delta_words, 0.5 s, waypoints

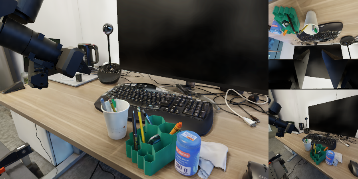R -138 122 456, 61 58 53, -67 2 75, 35. Camera 358, -1 37 93, 100 2 0

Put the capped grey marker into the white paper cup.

R left 9 up 13 near 9 tipaway 0 close 1
